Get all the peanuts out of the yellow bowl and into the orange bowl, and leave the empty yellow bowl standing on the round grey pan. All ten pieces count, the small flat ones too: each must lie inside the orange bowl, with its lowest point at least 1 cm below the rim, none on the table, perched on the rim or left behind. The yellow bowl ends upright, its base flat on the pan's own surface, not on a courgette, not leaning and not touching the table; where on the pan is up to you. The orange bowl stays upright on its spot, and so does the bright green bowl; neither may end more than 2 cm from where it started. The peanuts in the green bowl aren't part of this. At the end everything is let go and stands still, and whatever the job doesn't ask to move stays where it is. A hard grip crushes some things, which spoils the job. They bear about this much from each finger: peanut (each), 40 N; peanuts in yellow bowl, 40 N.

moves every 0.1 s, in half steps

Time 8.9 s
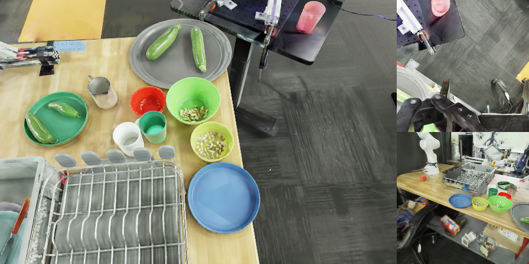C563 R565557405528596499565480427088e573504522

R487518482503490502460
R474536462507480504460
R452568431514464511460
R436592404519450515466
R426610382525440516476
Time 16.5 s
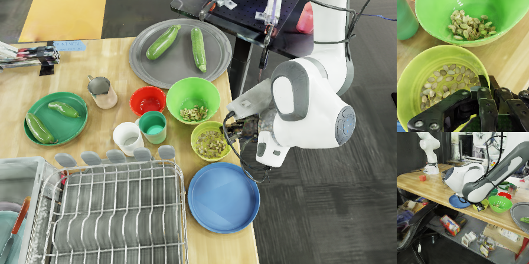C563 R516668339445575537573521565006e543543409

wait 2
R505486496
R508472495
R510444495
R513418499
R501386510
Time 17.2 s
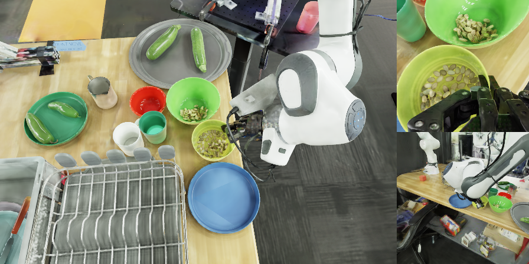C563 R517662337445575536573523565006e544540410

R490364520504502498495
R467362536497508482495
R447370549487512468495
R428400561479516455495
R416428565471518448495
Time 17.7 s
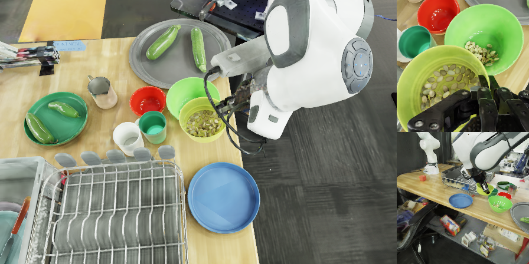C563 R509637340456584533580519557006e539522423

R417460566468518446495
R425480561468518446495
R434496555465516447495
R439504547465516447495
R446508536466514452495
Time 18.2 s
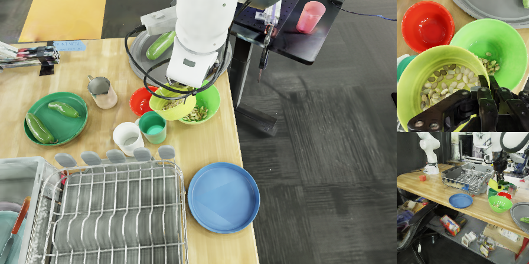C563 R492635352491598518591501542006e527510440

R451508528468514458495
R465506513472510466495
R476502504477506473495
R491496492483500482495
R499492483488498490495
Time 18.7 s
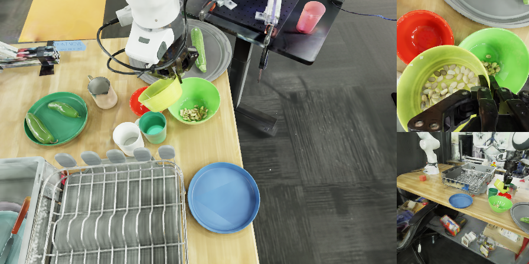C563 R485637358509599507593489535006e521508447

R504490479490496494495
R505488477491496496495
R501488479492496497495
R497490482492496497495
R494490487495498497495
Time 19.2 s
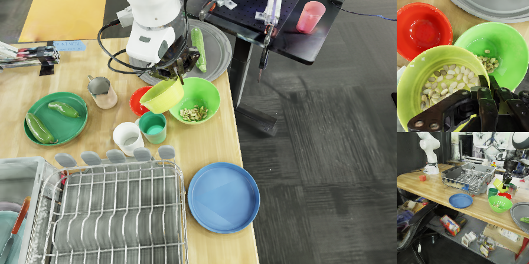C563 R486637357511599504593489536006e521508447

R495494490
R495496492
R497498493
R499500494
R499502494
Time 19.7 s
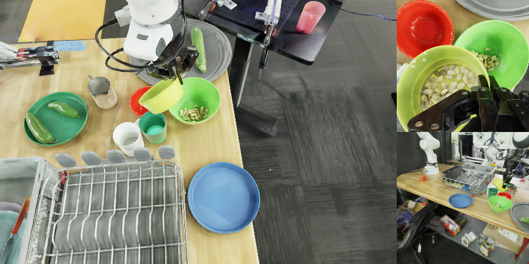C563 R486636356511599503592489537006e521508447

R499502494
R499502497
R499504497
R501504498
R500506500
R500504500
hold
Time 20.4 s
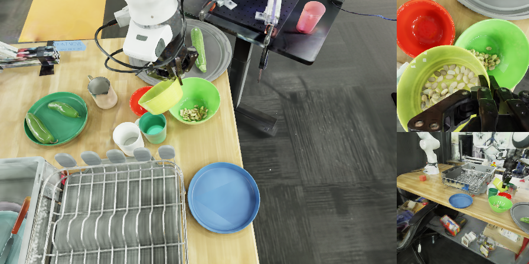C563 R485636355511599502592488537006e521508447

hold
hold
hold
hold
hold
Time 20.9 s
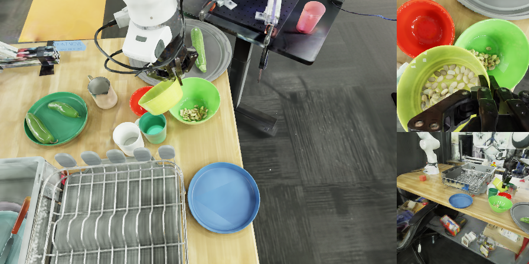C563 R485636355512599503592488536006e520508447

R498500503493500493495
R495500504485500483495
R490504508474500474495
R485508512467500467495
R479514518463500465495
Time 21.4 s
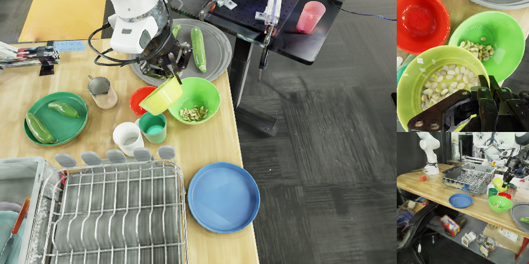C563 R485635356527596491590478538006e516509450

R478516519461500465495
R481516519464500467495
R485512519468500472495
R492510516473500476495
R496506514478498479495
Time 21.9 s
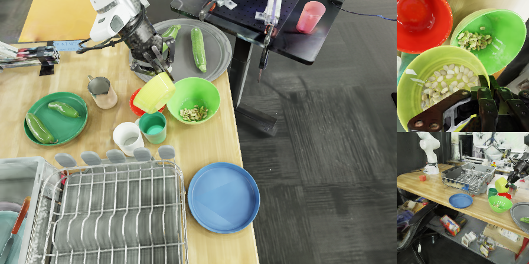C563 R480637359546584472584468543006e506512457

R497504512480498480495
R496502509481498481495
R493502507481500481495
R488504507481500481495
R488506507481500481495
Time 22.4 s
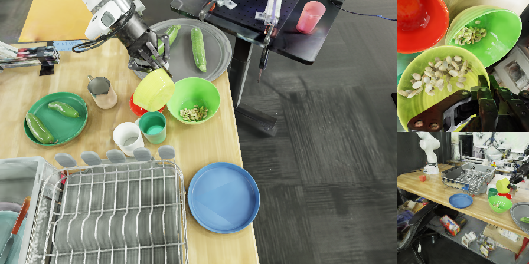C563 R479637361557574463580462547006e500515460

R488506507481500481495
R488508507481500481495
R488508507481500481495
R486508507481500481495
R486508507481500481495
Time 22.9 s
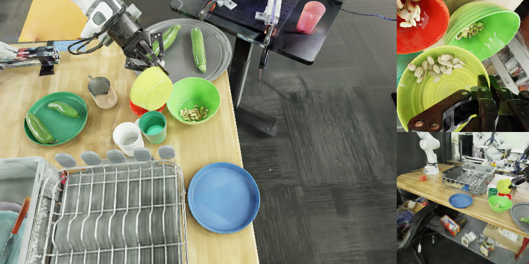C563 R477638363565562456575458552006e493521464

R486508507480500480495
R487510509480500480495
R486512507479500477495
R485512509477500476495
R486514507477500476495
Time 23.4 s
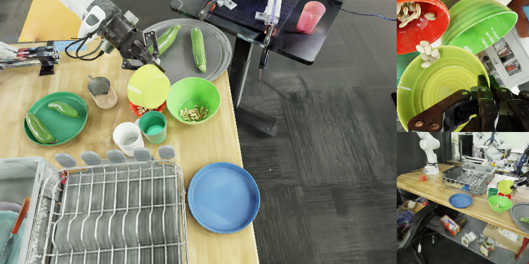C563 R474639366573547449569455557006e486529468

R486516507477502476495
R489514502484502485495
R494510498489502491495
R499506497495500497495
R502502497
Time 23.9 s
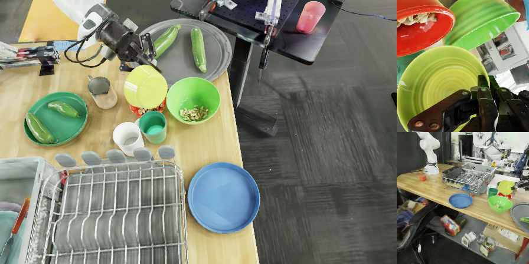C563 R472640366575536445566454560006e481537470

R506500499
R504502500
R505504503
R504506505
R504506505
R504506505
R504506505
R504506505
R502504504
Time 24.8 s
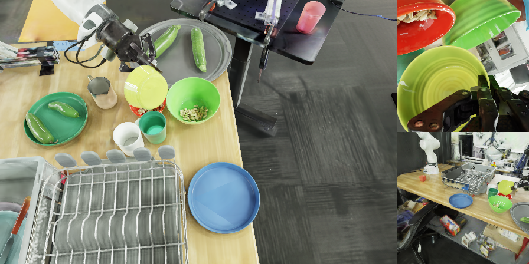C563 R472640366576535445565455561006e481537470

R503504502
hold
hold
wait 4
R500492500508500510495
R502484501517500518495
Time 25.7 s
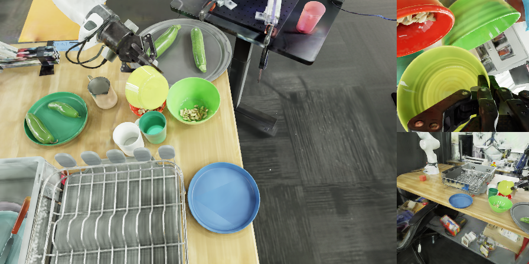C563 R473641366575536445566455561006e482535470

R508476505532500535495
R514468511545500548495
R523466527557500560495
R531464541564500567495
R535472560566502571495
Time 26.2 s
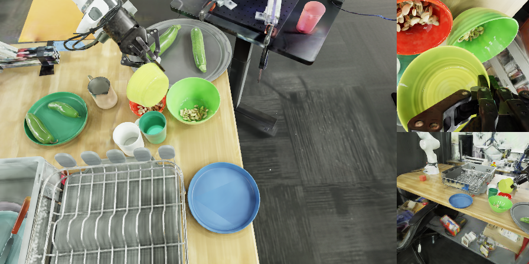C563 R474637366564564457575460553006e494520465

R535478572567502574495
R533488585564498574495
R530494590560494574495
R527500595554488575495
R524504596550482575495
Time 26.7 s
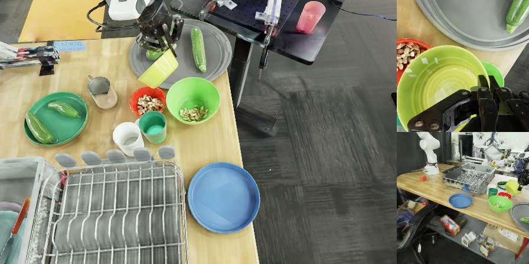C563 R481636380523597497586481547006e522502460

R521510594543476573495
R517512592537470571495
R513516587528464570495
R511518583522458569495
R507522578517452566495
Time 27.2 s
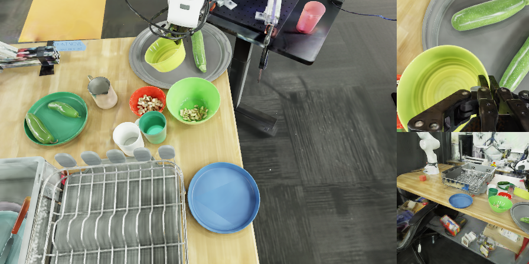C563 R483640398475594523575504566006e535497462

R506524573512446562495
R502528563504440557495
R500534555498436551495
R500556545492436538495
R502576534489438524495
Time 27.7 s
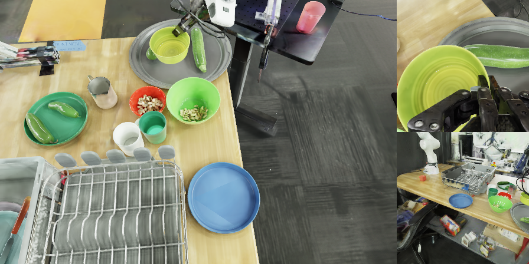C563 R480646411436576511538519590006e536497462

R506592516491458511495
R513606501493476500495
R513596487493490496495
R511582476493498496495
R506562468492500497495
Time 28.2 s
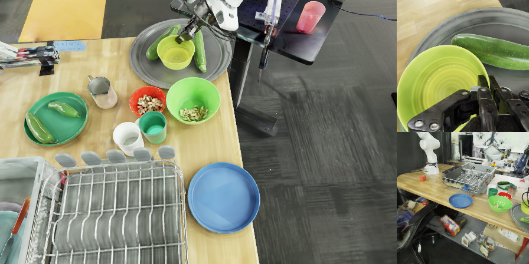C563 R481660417433575501524520595006e527501456

R504550467492500497495
R503542469491500499495
R505540470491500499495
R506532473491500499495
R506524473492500497495
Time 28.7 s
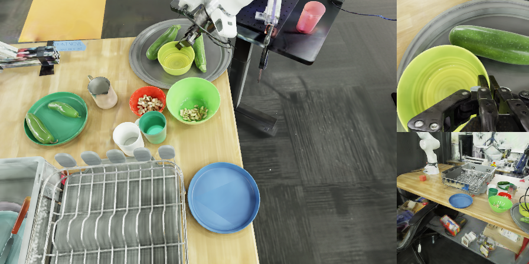C563 R481665416434575501524521595006e522505452

R506518473492500497495
R505514474491500499495
R506512475491500499525
R508512477491500499525
R507512478494500498524
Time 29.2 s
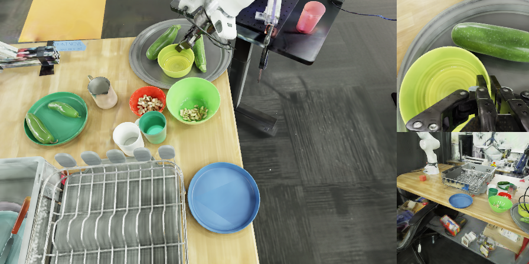C563 R481666415434575500525522594009e521506451

R505510484496500500521
R504506491498500499512
R503502495
hold
hold
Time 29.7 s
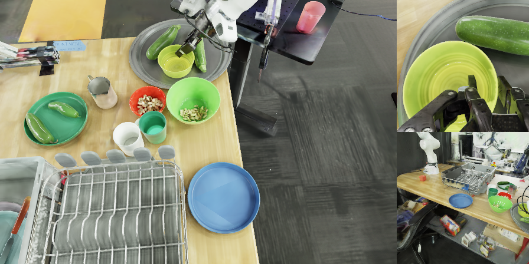C563 R482667412434575498525524594030e521507450

R500496504
R500498504
R500498504
R500498504
R500498504
R500498504
R500498504
R501476506
R502456508
R502416511
R505380515
R506370516
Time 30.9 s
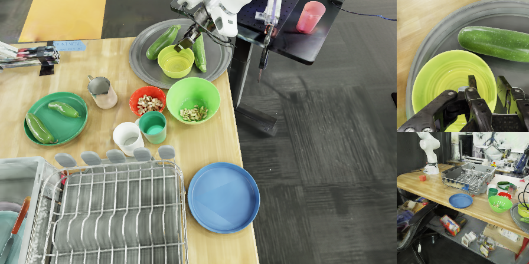C563 R481659412434575500526523594030e526502454

R508374517
R508408517
R511444516
R510472514
R511488509
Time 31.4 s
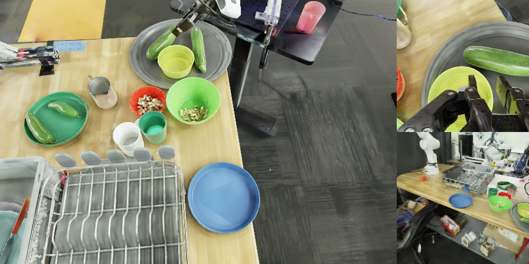C563 R481646414432574499525525594030e539495465

R509494504
R509494501
R504492500
R502492501
R501494503
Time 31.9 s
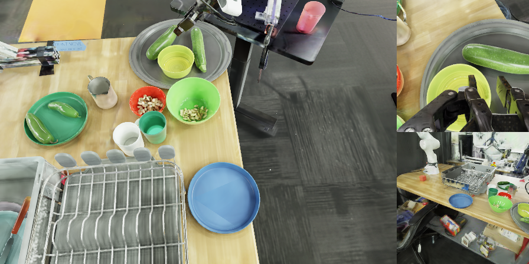C563 R482646414434575499525524594030e540495466

hold
hold
hold
hold
hold
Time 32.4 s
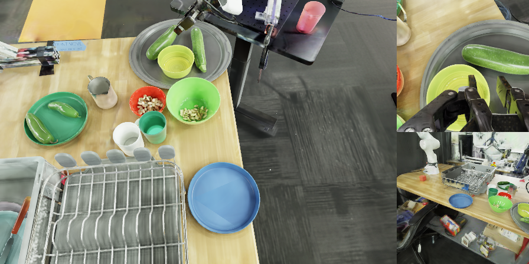C563 R482645415434575498525524594030e541494467

hold
hold
hold
hold
hold
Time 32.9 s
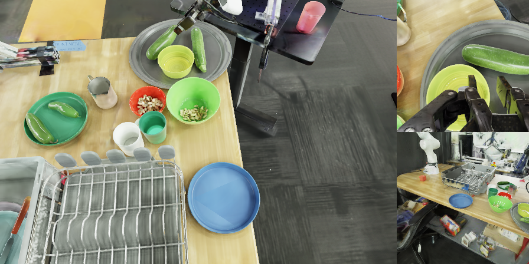C563 R482645415434575498525524594030e541494467

hold
hold
hold
hold
R499502497
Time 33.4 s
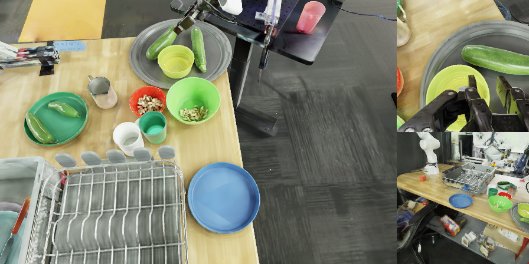C563 R482645415434575499525524594030e541494467

R499502497
R499502497
R499502497
R499502497
R499502497
done
